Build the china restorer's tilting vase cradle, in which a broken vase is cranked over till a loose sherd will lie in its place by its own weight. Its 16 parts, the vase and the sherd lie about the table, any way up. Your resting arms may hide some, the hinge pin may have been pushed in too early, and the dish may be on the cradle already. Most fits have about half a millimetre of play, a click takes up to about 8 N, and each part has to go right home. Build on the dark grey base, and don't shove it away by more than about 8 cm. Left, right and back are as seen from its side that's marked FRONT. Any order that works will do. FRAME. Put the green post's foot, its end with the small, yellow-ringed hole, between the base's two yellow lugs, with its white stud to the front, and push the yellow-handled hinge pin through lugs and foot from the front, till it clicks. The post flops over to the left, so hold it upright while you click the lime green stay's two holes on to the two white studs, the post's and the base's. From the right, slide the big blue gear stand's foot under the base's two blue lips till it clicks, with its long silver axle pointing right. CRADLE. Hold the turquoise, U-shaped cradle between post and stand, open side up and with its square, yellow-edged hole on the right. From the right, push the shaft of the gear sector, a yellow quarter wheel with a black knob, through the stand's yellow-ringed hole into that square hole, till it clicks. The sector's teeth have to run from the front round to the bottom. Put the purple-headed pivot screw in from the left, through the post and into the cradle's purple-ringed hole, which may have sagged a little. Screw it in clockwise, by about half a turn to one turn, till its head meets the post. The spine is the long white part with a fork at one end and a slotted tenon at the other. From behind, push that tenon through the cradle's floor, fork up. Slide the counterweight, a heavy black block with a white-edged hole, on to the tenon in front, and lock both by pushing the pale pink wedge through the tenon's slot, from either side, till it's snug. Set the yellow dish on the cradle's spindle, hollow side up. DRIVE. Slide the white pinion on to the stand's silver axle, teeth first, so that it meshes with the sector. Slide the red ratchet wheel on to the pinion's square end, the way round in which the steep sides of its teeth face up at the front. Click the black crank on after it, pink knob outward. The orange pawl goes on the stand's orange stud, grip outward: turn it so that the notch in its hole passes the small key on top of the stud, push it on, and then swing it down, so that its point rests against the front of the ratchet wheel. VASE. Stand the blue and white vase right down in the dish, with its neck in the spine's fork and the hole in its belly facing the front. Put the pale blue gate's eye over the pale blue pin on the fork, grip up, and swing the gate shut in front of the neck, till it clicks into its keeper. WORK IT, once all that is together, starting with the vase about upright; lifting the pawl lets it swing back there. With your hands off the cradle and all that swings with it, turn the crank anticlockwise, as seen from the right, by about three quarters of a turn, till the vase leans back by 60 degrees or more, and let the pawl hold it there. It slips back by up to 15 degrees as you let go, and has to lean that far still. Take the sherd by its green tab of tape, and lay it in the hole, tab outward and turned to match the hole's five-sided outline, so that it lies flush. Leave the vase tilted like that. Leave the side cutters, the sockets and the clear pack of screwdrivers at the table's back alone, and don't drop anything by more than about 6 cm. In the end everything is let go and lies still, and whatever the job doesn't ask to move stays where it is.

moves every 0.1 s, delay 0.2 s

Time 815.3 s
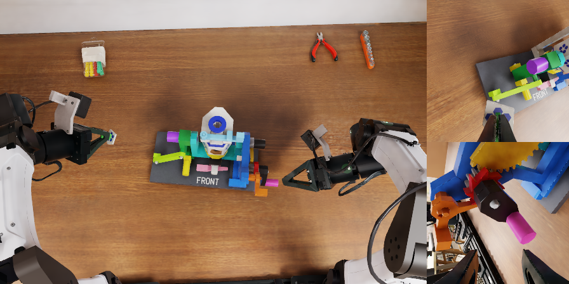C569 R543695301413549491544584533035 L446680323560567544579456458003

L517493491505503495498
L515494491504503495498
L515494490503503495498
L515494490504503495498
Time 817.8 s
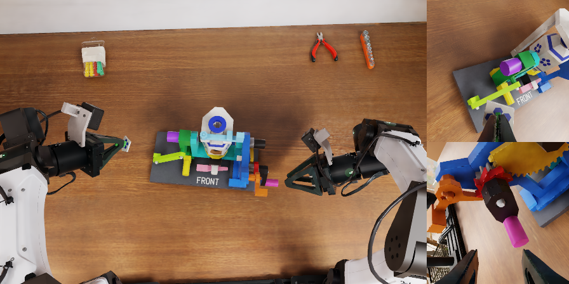C569 R544695302413549493534569564035 L454678319566559546574455450003

R502511499522488502500
R501511498522488502500
R500511498522487502500
R498511497518489502500
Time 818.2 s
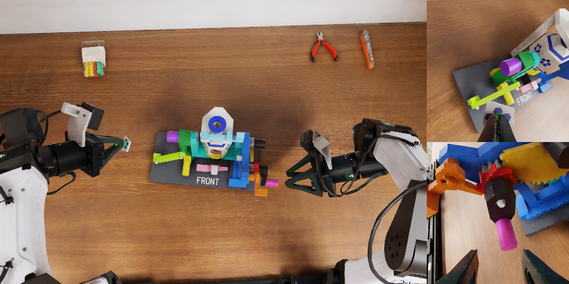C569 R544697303413549495524550583035 L454678319566559546574456450003

R496512497514491502500
R495511496511493502500
R494509496507494502500
R495506495503496502500
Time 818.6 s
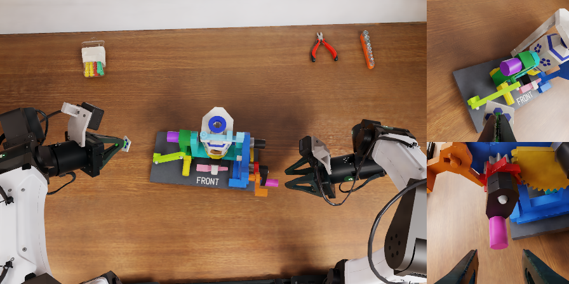C569 R544700304413550497514531594035 L454678319566559546574456450003

R497505496
R498505496
R498504496
R498504496497500502500
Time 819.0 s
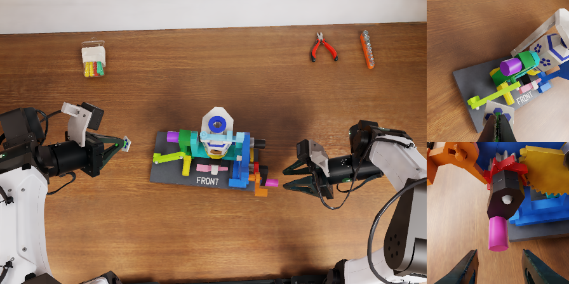C569 R544700304413550496510525596035 L454678319566559546574456450003

R498504497
R499502498
hold
hold
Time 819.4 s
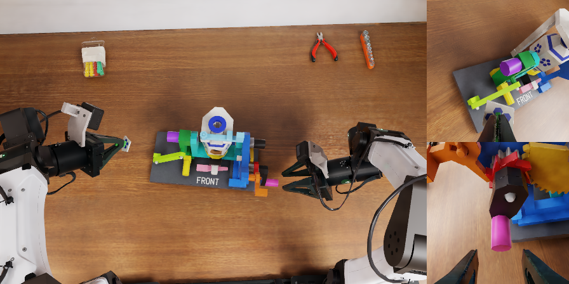C569 R543701303413549495510527596035 L454678319566559546574456450003

hold
R495503500
R491506500
R492504499
R493502499497501500500
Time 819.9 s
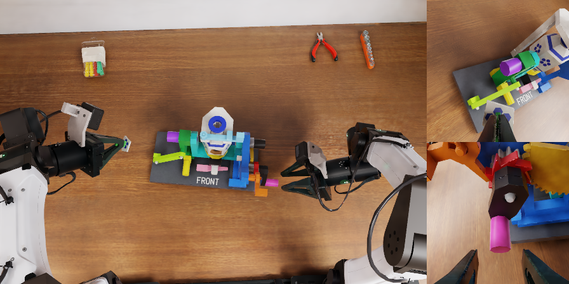C569 R542702303413548495509525596035 L454678319566559546574456450003

R493502500
R494501499
R494501499497502500500
R494501500
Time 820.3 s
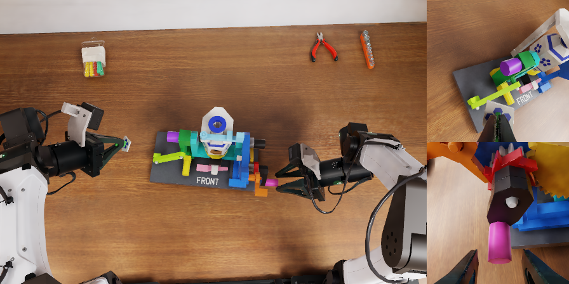C569 R540704303413548494508525596035 L454678319566559546574456450003

R494500499
R494499499
R495498500
R495497501
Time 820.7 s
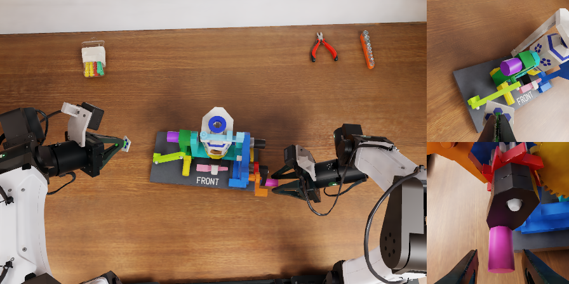C569 R538706302413548494508526596035 L454678319566559546574456450003

R497496501
R499495501
R500495501
R500494501
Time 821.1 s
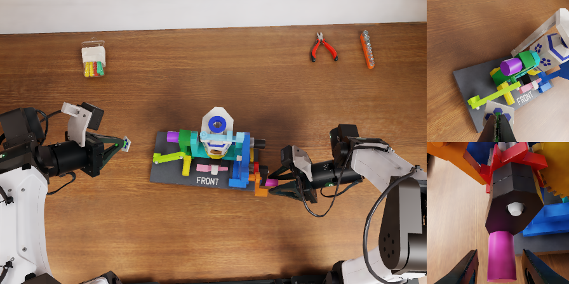C569 R536707302413548494508528596035 L454678319566559546574456450003

R500495501
R500495501
R500497501
hold
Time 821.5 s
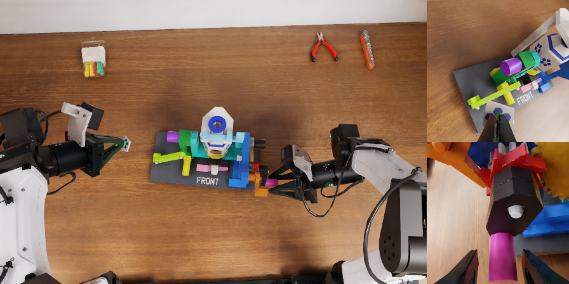C569 R536706302413548494509528596035 L454678319566559546574456450003

hold
hold
R500500500501500500474
R500500500501500500474
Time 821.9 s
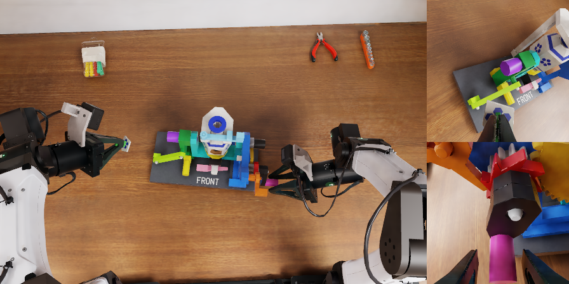C569 R536706302413548495510528596035 L454678319566559546574456450003

R500500500500500500488
R500500500500500500492
R500500500500500500493
R500500500500500500493
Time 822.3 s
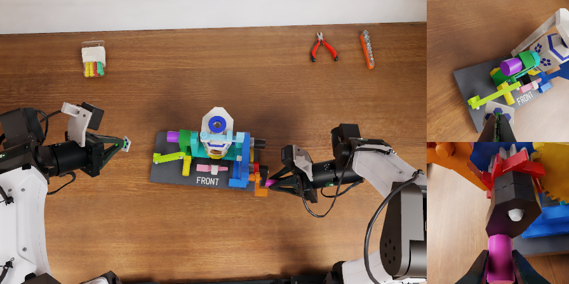C569 R536706302413548495510527596017 L454678319566559546574456450003

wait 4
R499501504
R499503508
R499503512
R499504514
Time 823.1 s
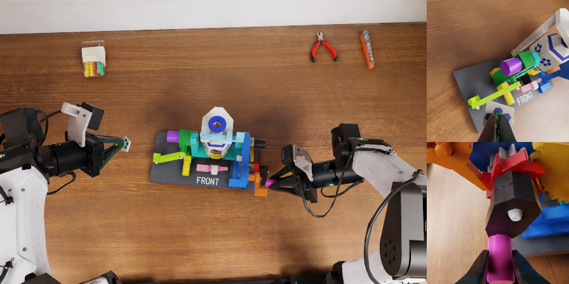C569 R536706302413548495510527596017 L454678319566559546574456450003

R500503517
R500502519
R501500520
R502498520
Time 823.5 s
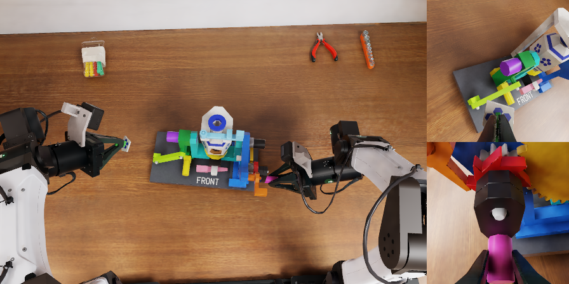C569 R536706305413548496510527596017 L454678319566559546574456450003

R502496519
R501494519
R501492519
R501491518
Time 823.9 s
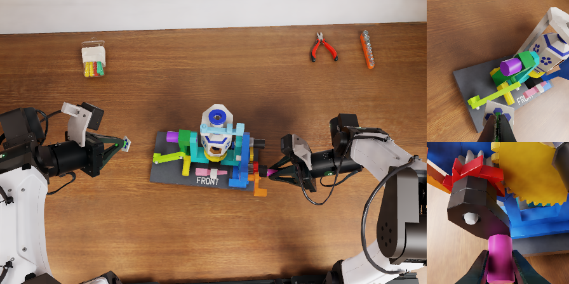C569 R537706309413549495510528596017 L454678319566559546574456450003

R501489516
R500488515
R500486513
R500486512
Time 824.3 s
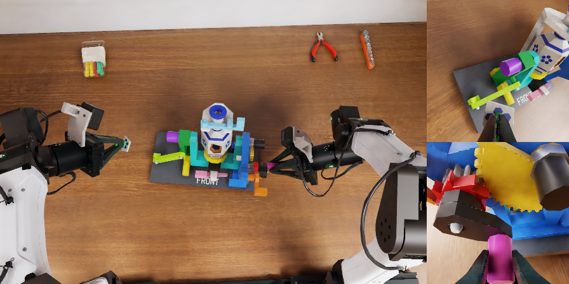C569 R537704312413550495510527596017 L454678319566559546574456450003

R500489510
R500493508
R500495507
R500495507
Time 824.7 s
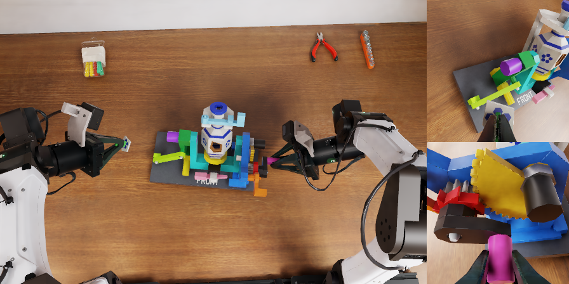C569 R537701314413550495510527596017 L454678319566559546574456450003

R500495507
R500495507
R499497506
R499499505
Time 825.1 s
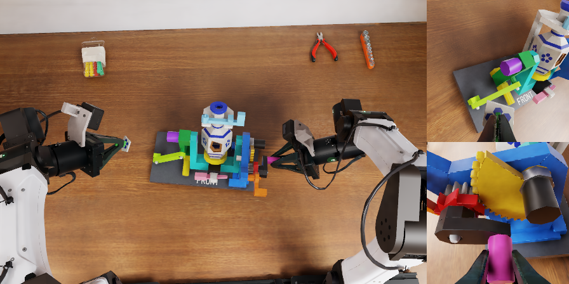C569 R537700314413550495510527596017 L454678319566559546574456450003

R500499504
R500498504
R500498504
R500498503
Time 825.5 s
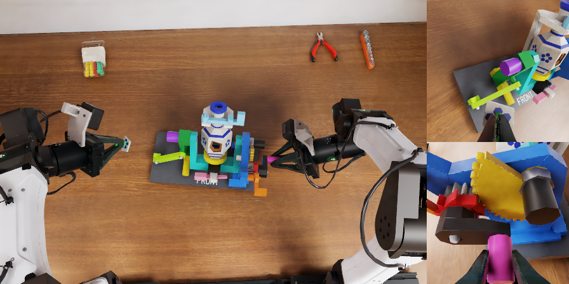C569 R537700315413549494509528596017 L454678319566559546574456450003

R500498503
R500498503
R500498503
R500498502
R500499502
R500499502
R500499502
R500499502
R500499502
R500499502
R500495501
R501492501
R501489500
R501488499
R501486498
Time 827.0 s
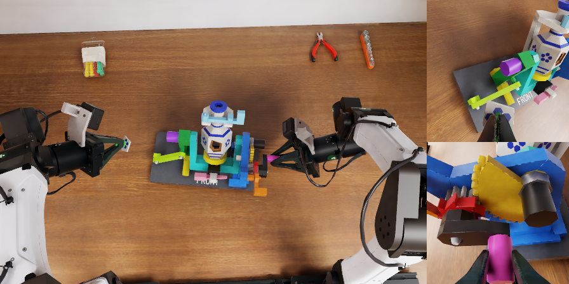C569 R537699315413549494509529595017 L454678319566559546574456450003

R501485497
R501484496503501500490
R500482494504501500490
R500481492503501500490
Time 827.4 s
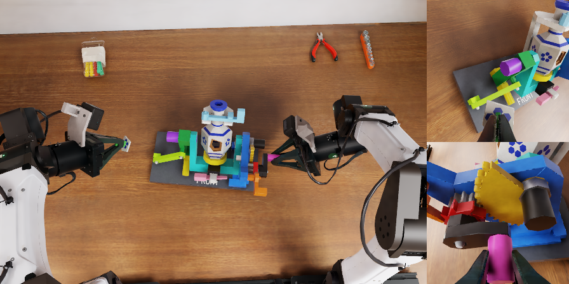C569 R537698315413549493509530595017 L454678319566559546574456450003

R500482490
R500485489
R500486487
R500488489
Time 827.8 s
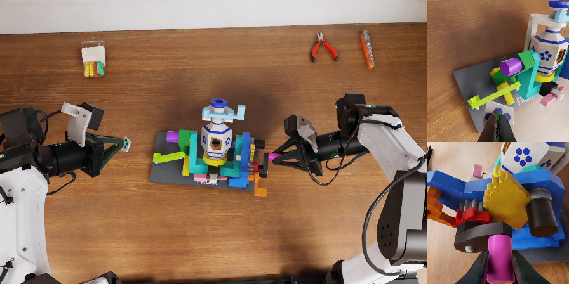C569 R537694314413549495509527596017 L454678319566559546574456450003

R500491490
R500492491
R500492491
R500492491
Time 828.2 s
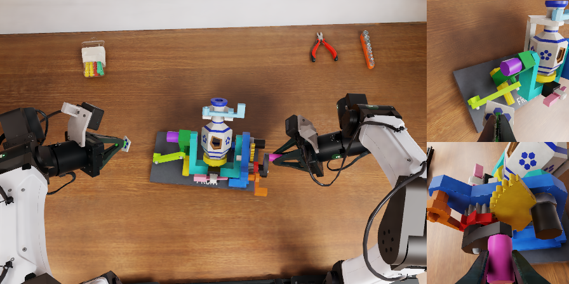C569 R537693313413549495509527596017 L454678319566559546574456450003

R500493491
R499495492
R499497495
R500499497
hold
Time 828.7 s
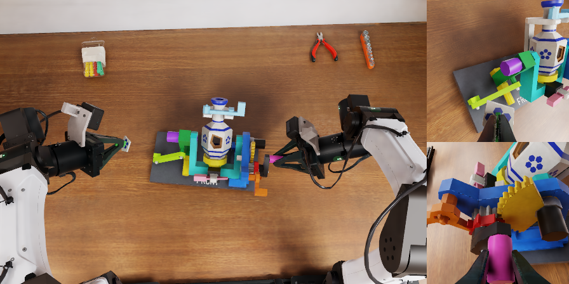C569 R537691312413550495510526596017 L454678319566559546574456450003

hold
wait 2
R499498496
R497497492500499501490
R497496490
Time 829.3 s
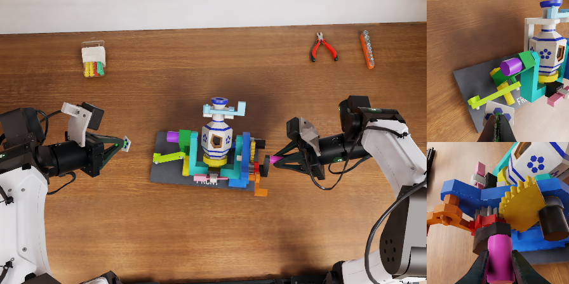C569 R537691311413549496510526596017 L454678319566559546574456450003

R498497489
R497498489
R497499488
R497500488
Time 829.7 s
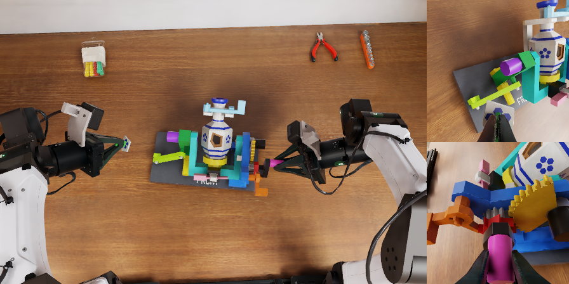C569 R537690309413549496510526596017 L454678319566559546574456450003

R497501488
R497502489
R497503490
R497503491
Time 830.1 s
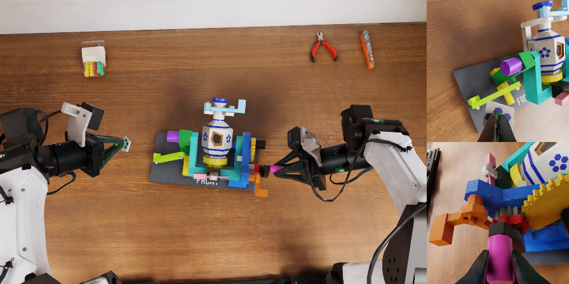C569 R537689305413549496510526596017 L454678319566559546574456450003

R497504491
R497505490
R498505491
R498505493
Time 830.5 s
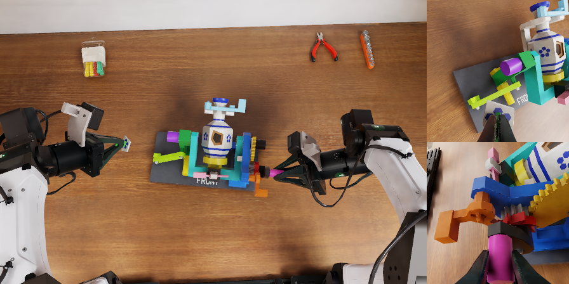C569 R536690303413549497510525596017 L454678319566559546574456450003

R498504495
R498504495
R498504495
R498504495
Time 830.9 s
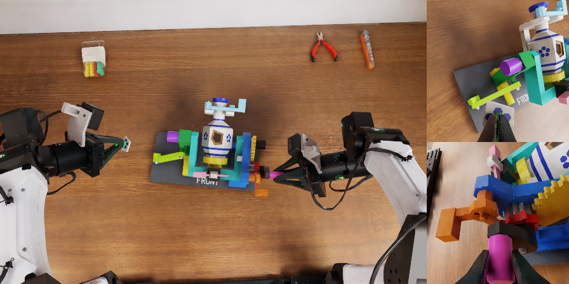C569 R536690303412548497511525596017 L454678319566559546574456450003

R499503496
R499503497
R499503497
R499503497
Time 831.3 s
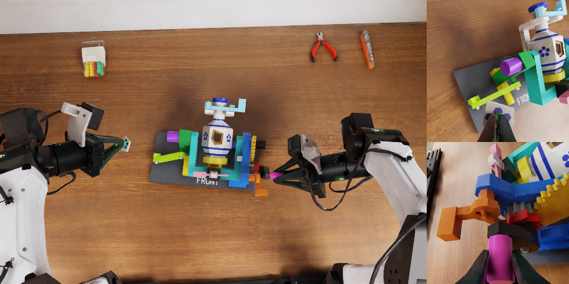C569 R536691302412548497511526596017 L454678319566559546574456450003

R499502498
R499502498
R499502498
R499502498
R500502499
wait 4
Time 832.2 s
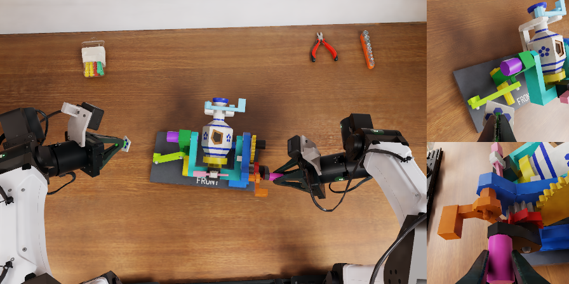C569 R536691302412548496510526596017 L454678319566559546574456450003

hold
R500503498
R499505496
R499506495
R500507495
R500507496
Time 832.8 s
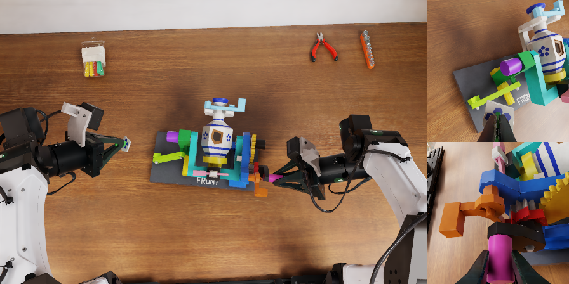C569 R536692301412548495510527596017 L454678319566559546574456450003

R500506497
R500504499
R500502500
hold
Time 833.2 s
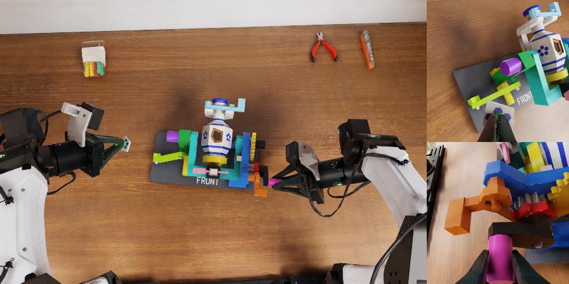C569 R536693299412548495509527596017 L454678319566559546574456450003

R500502500
hold
hold
hold
hold
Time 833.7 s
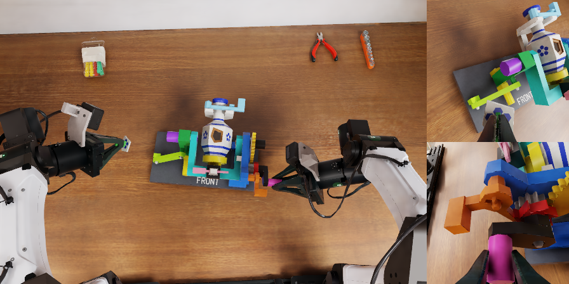C569 R536693299412548496509526596017 L454678319566559546574456450003

hold
R501501500499500499524
R501501500499500499524
R502501501500501499515
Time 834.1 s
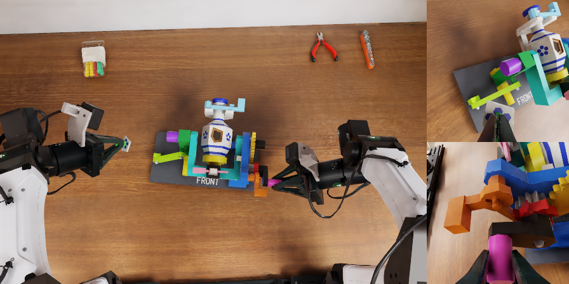C569 R536693299412548495509526596021 L454678319566559546574456450003

R504501503
R504500503
R503500503
R506498503
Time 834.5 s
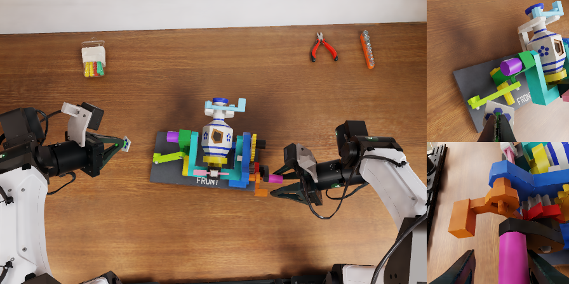C569 R535694298412548494508527596039 L454678319566559546574456450003

R509496502
R511494503
R511493506504499499500
R516490508505498499500
R520488508505498499500
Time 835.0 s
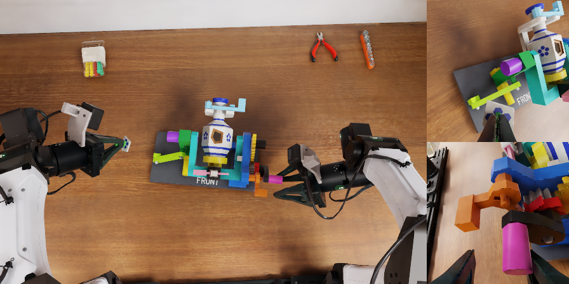C569 R537693297412547494510530595039 L454678319566559546574456450003

R516494508506497499500
R509498507507497499500
R505501506505497498500
R504501506503498498500
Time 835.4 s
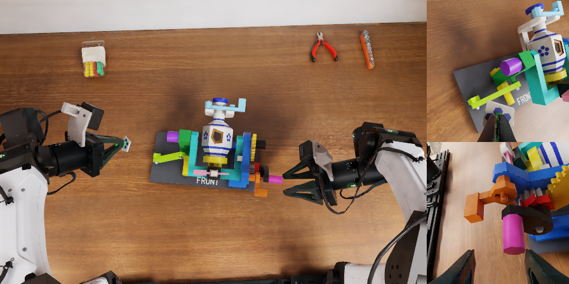C569 R541689298412547495510529595040 L454678319566559546574456450003

R504501506
R504500506
R503501504
R502501503
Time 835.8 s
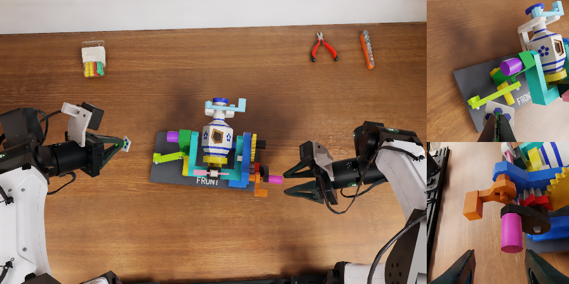C569 R542689298412547495509526596040 L454678319566559546574456450003

hold
hold
hold
hold
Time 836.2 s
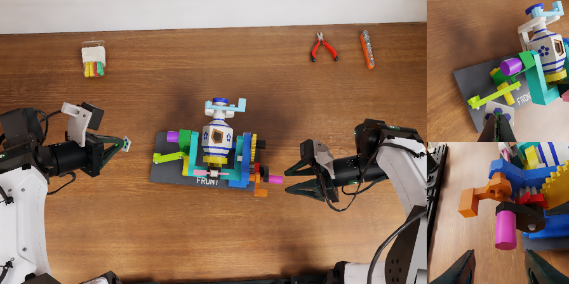C569 R542690299413548495508525596040 L454678319566559546574456450003

L506495502496501503498
L513490504492501506498
L520494508489500511498
L522503513487497515498
L524514512485493518498
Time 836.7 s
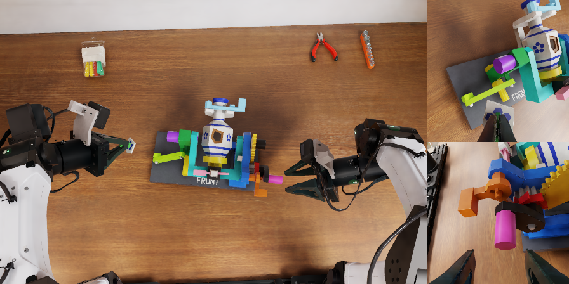C569 R542690299413548495508525596040 L458677318566563541574456450003

L523518513485490520498
L523515516489487522498
L523512518493484523498
L525508518497482523498
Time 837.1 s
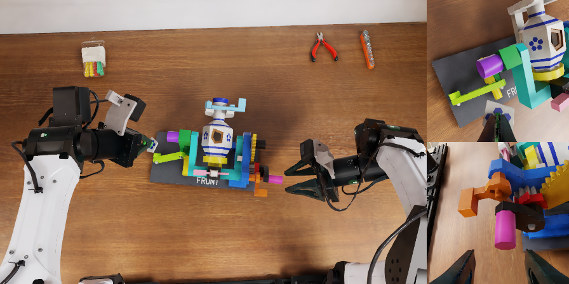C569 R542690299413548495508525596040 L470680320555578531580462454003

L526505519501480522498
L515502518503482517498
L515498517506481514498
L521494516510481513498
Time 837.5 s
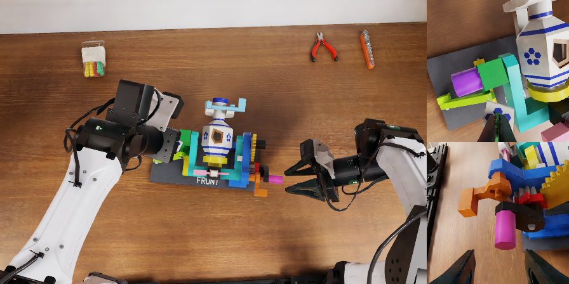C569 R542690299413548495508525596040 L483684321535588531590477462003

L522492515510484511498
L521491513511484509498
L518490513512483507498
L520489512513485506498
